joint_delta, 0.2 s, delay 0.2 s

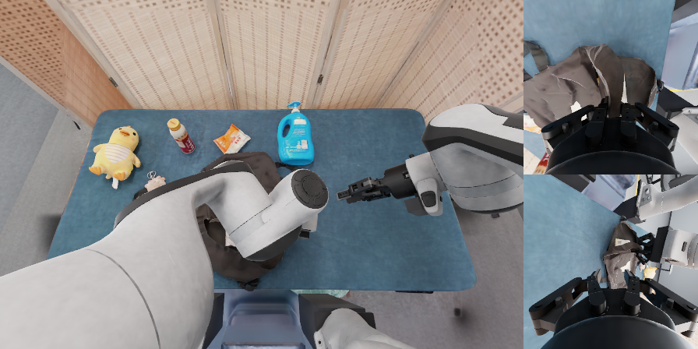R joints -16 -10 -5 -149 41 110 84, 357 -238 202, -7 71 -70, -6 70 71, 48. L joints 3 -3 -49 -149 11 137 0, 299 -10 122, 1 23 -97, -99 14 3, 7. Camera 177 -13 767, 40 1 -92, 1 -100 -1

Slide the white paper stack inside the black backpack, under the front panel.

R500491500495500502501501 L501492496486502506470493
